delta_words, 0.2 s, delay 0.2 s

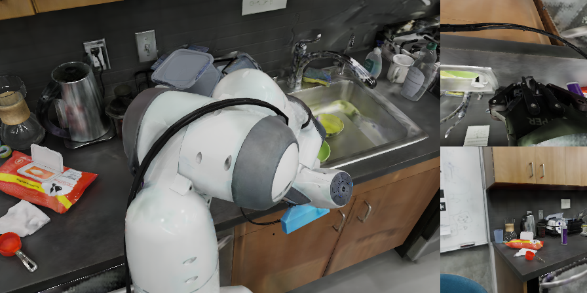R 130 836 698, -37 71 61, -87 -2 -50, 14. Camera 881, 1 70 71, 100 -2 0

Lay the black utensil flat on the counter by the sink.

R left 1 down 21 near 10 ccw 2 tipright 1 close 14
